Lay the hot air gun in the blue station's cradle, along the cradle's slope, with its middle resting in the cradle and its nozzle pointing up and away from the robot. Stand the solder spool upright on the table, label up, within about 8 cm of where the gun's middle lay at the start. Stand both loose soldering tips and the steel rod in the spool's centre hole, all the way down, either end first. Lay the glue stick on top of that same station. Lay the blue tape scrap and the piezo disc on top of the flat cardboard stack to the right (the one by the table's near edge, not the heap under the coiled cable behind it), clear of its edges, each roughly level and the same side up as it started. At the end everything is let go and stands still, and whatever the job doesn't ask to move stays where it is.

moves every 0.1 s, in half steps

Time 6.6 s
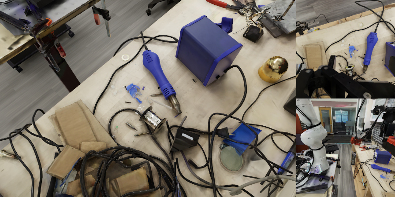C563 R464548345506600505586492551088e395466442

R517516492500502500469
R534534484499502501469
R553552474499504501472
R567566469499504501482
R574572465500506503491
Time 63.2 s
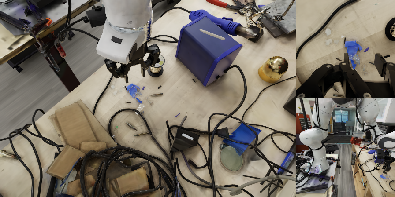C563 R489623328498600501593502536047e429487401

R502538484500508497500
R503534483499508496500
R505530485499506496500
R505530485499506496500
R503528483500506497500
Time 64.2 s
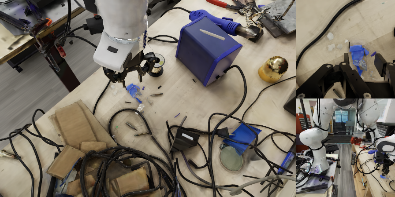C563 R487629328498600501595502533047e430489399

R512512483
R512510486
R510508488
R510504490
R509502495
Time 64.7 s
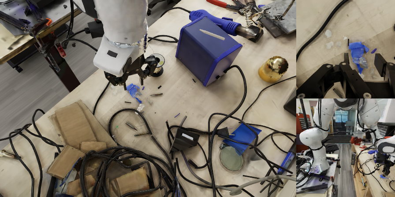C563 R488630326499600500595501530047e431491398

R504500499
hold
hold
R496498501
R496498501
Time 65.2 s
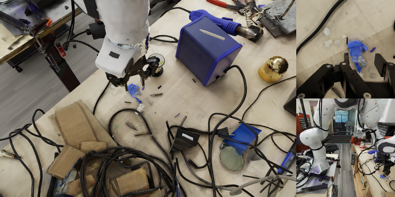C563 R489630325499600500595501531047e432491398

R497498503
R497498503
R498498504
R498498504
R498498504
R498498504
R498498504
R498498504
R498498504
R498498504
R498498504
R498512504500498500500
R499522501500496500500
R499528501
R500534500
R503536497
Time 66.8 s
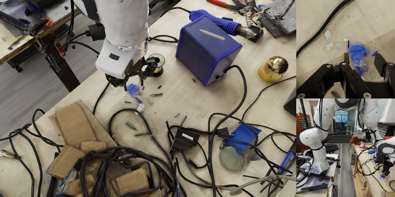C563 R488632327498600502595501533047e432492397

R506534494
R506530492496498496500
R507528490496498496500
R507526490
R506524492
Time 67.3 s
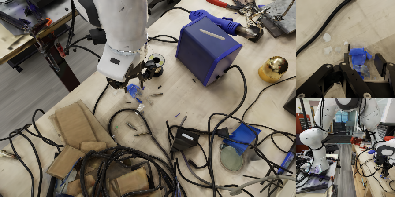C563 R488636327498600502594501533047e433493396

R507520490
R507518490
R507516490
R507514490
R507514490
R507512490
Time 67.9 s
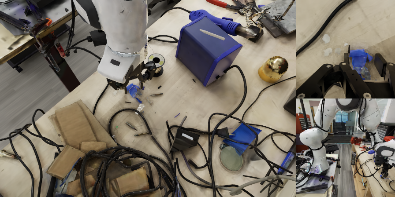C563 R488637327499600501594501533047e433494396

R507512490
R506512492
R504508493
R503504494
R502500496
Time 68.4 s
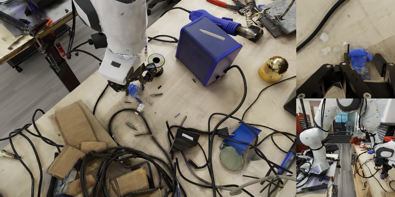C563 R488639326500600500594500533047e434495395

R502498496
R502498496
hold
hold
hold
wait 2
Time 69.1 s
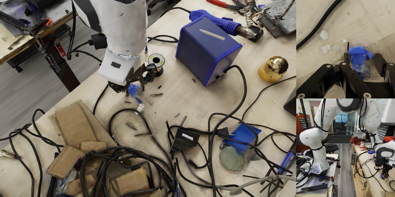C563 R489639326500600500594500533047e434495395

R499500501501498501460
R499498501501498501460
R499498501501500501460
R494498503501500501463
R504496507501500501463
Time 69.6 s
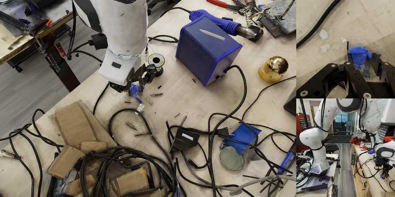C563 R489639326500600500594500534036e434495395

R511492512501500501463
R511472512
R510452510
R497416500
R487386495
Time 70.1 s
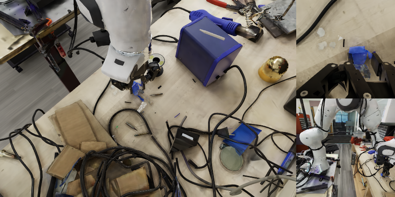C563 R491634326500600501594500534036e433494396

R465392478497492503490
R443410463497480506490
R432438457497474506490
R422464450497472508490
R419478444496470510490
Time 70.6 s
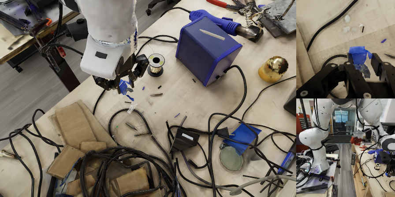C563 R483621319499600500590501544036e427488399

R421484440496468510490
R443486458497476508490
R446488455497476508490
R443492449496474510490
R436494439496472510490
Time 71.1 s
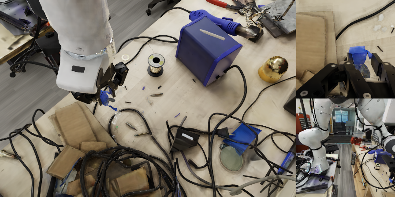C563 R471619310495600498581505558036e423488396

R449496449497480508490
R446500446496482507490
R443502441496480507490
R439502436496480507490
R450502448496484507490
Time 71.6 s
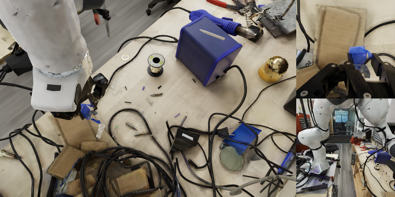C563 R459619299493600496573508568036e420490393

R457510452497486506490
R466514458497486506490
R470518463497488506490
R473516465497490506490
R482512473497492506490
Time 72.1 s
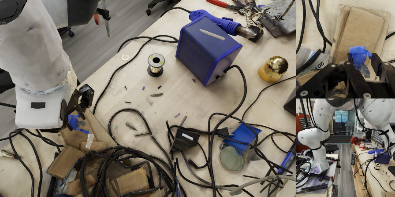C563 R452622294491600496568509573036e419493389

R491512479496494504490
R498514486496496504490
R499516487496498504490
R500518489494498503490
R502514487494498503490
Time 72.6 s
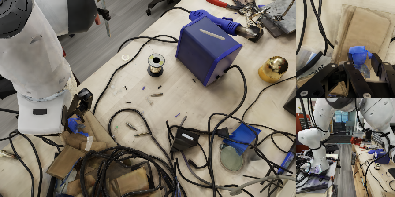C563 R451625293490599496567509574036e419494387

R500514486494498503490
R500514486493498501490
R502510484493498501490
R500508486493498501490
R500502486493498501490
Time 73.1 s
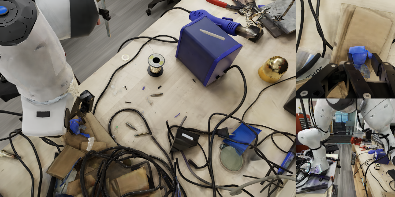C563 R452627293490599497567509574036e419496386

R500500486493498501490
R500498486493498501490
R500498486494498503490
R500500489
R502500493
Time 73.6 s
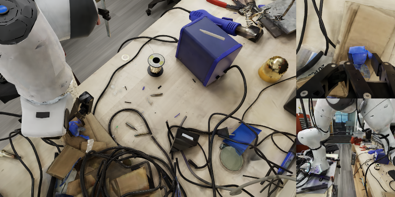C563 R451627292490599495566511575036e420496386

R503500497
hold
hold
hold
hold
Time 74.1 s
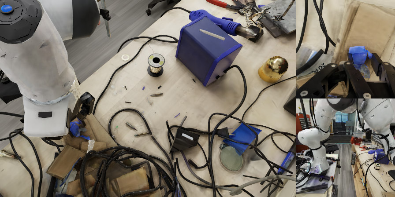C563 R452627291489599494565512575036e420496386

hold
hold
R500500500500500500514
R500500500500500500510
R500500500500500500510
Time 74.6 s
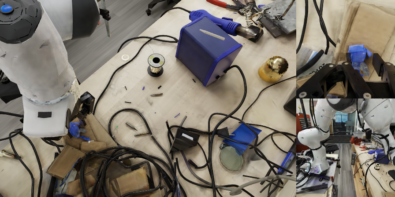C563 R452627291489599494566512574044e420496386

R500500500500500500505
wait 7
R500480500
R500462500
R509448527501500499500
R516438557
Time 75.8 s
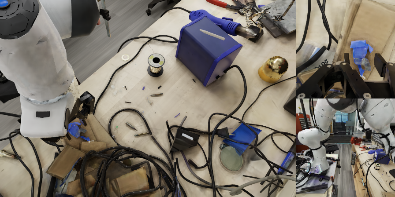C563 R453624290490599492566513574046e420495387

R515442568506500497500
R520456594507500496500
R521470609507502496500
R523482619509502495500
R527486624507502493490
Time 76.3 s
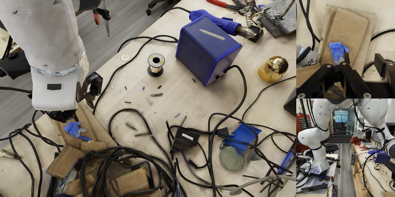C563 R458620301490599494566511575045e420489394

R530488624506502492490
R528488619504502490493
R527490621504502490500
R527490621504502490500
R524490618503502492500
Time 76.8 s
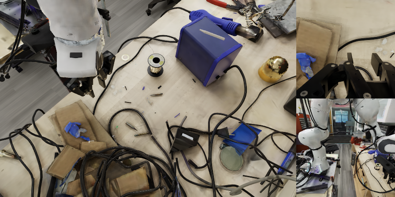C563 R464620317493600496565508575037e420484400

R525492619504504493500
R525494619504504493500
R526494617504504493500
R524494615503502492500
R524494615503502492500
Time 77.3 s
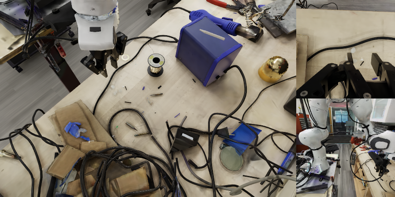C563 R472622335495600498565505575037e421479407

R521494612503504492500
R519506609504504493500
R516514601503504494500
R512520591503504494500
R504516571503504494500
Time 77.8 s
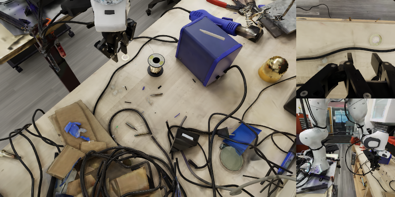C563 R477625350497600499566503575037e422478412

R502516557
R498518544
R498520538
R499522537
R499522534
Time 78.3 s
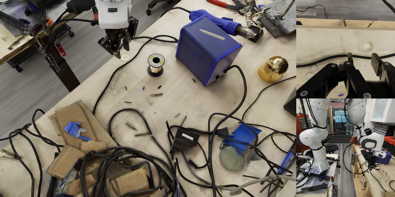C563 R479629356498600499566502575037e423478412

R498520530
R498518527
R497518525
R497516525
R494512522
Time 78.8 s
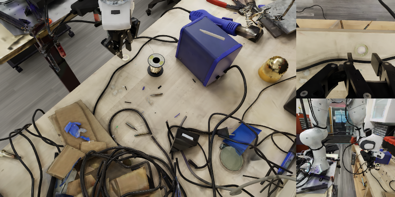C563 R480632358499600500566501575037e425479411

R493508518
R491504514
R490502512
R490500512
R490500512
R490500512
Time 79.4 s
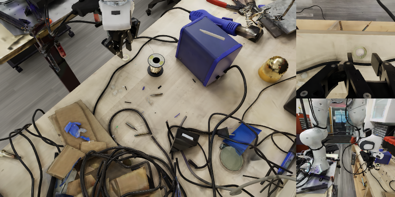C563 R480633360499600500567501575037e425480411

R493498510
R494496506
R497494503
R499492501
R500492500
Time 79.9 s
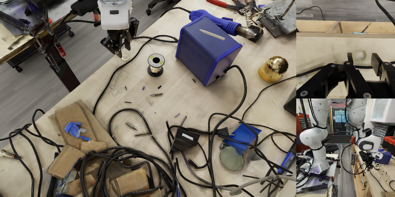C563 R479633360499600500567501574037e425479411

R500494500
hold
hold
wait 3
R499512501
R497522500501498499500
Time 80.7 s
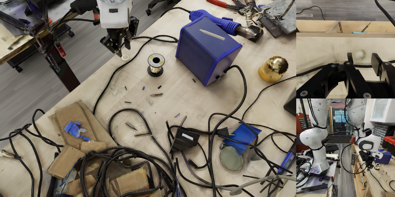C563 R479633361499600500567501574037e425479411

R499530499
R501528499
R504532496
R506532494
R506534492
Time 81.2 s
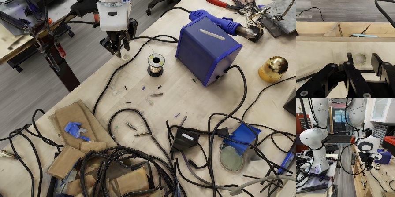C563 R478635362499600500568500574037e426480410

R506530492
R506526492
R509524492
R510520490
R510520490
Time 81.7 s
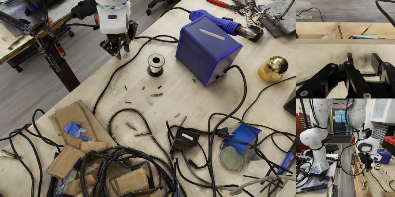C563 R478637362500600501568500574037e426481409

R510520490
R509520489
R509518489
R509516489
R509516489
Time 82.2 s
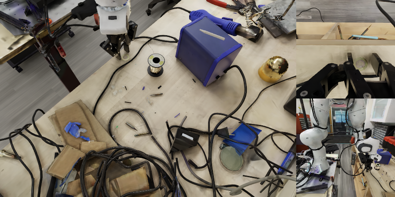C563 R478638362500600501568500574037e427481409

R510514490
R510514490
R507510490
R506506492
R503506494
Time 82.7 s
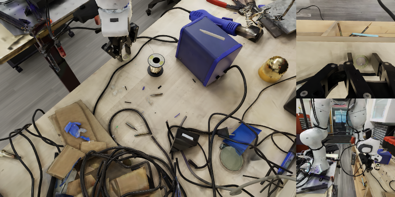C563 R479639361501600500567499574037e428482407

R500506497
R497506500
R497506500
R497506500
R497506500
R497504500
R497504500
R497504500
R499504501501498501494
R499502501501498501494
R497502503501498501493
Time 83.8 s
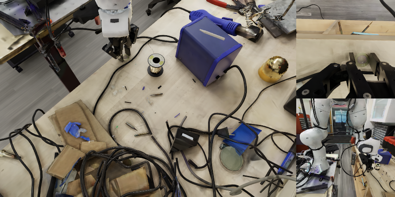C563 R479639360501600500566500575030e428483407

R497502506
R497502506501500501469
R498502507501500501471
R498502507501500501474
R498502507501500501474
R498502507501500501474
R498502507
R498502507
R498502507
R498502507
R498482507
R498460507
R494422500
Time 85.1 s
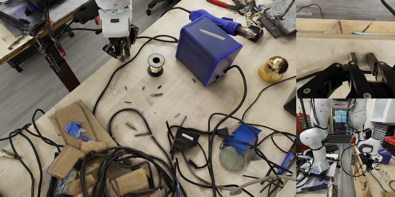C563 R479638360500600500566500575025e427482408

R489384494
R471382470500502503490
R456394451
R445418439498504504490
R456446459
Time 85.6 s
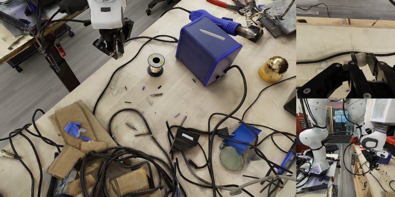C563 R475625350499600498566503575025e421477413

R456464457
R456472451501502504490
R451474437500502506490
R459476445
R458482441500500506490
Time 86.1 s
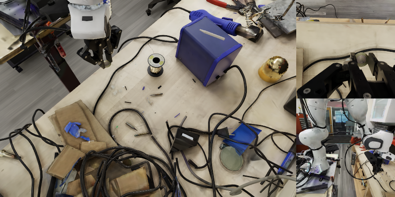C563 R467622340497600497566505575025e419477411

R456484437500500506490
R452484427498500507490
R460484441
R459486437
R459488434500500506490
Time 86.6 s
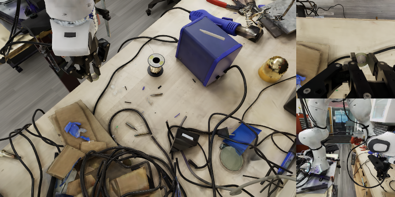C563 R459621328494600495566507575025e418479407

R454486425
R462486440
R462488437501500504490
R461490433500500506490
R456490425
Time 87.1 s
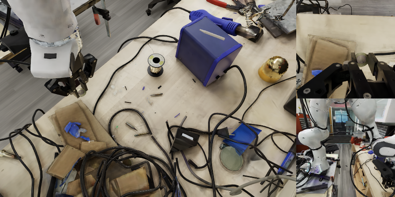C563 R452622315492599494566510575025e417482401

R463490438
R466496444
R473498451
R477500456500500503490
R480500461
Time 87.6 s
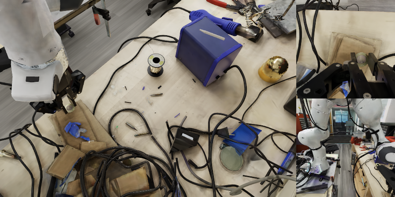C563 R445624305490599493565511575025e417486396

R488494473
R493498484
R497500491
R499502496
R500502497
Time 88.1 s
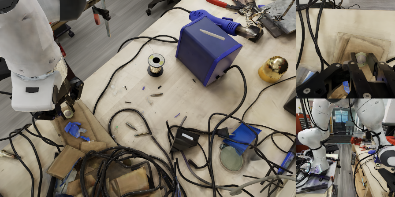C563 R444627302489599494565511575025e418489393

R499498496
R500498494
R502498493
R502496493
R502490493
